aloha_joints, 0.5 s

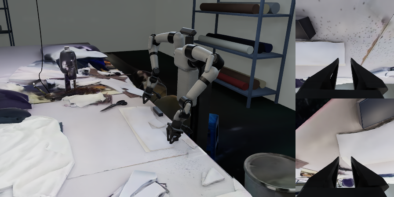R joints -75 63 -125 -124 -59 25 -45, 246 -215 55, 31 -16 -94, 44 90 -1, 32. L joints -39 89 -70 -100 -99 -22 0, 317 434 52, 34 -2 -94, 4 100 -1, 32. Camera 917 1699 822, -32 -88 -34, -94 34 0
[-0.676, 1.554, -1.214, -1.749, -1.732, -0.391, 0.002, 0.36, -1.316, 1.101, -2.174, -2.169, -1.025, 0.433, -0.792, 0.36]

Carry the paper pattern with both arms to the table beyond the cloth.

[-0.666, 1.551, -1.221, -1.755, -1.734, -0.373, -0.008, 0.36, -1.294, 1.100, -2.180, -2.161, -1.045, 0.447, -0.780, 0.36]
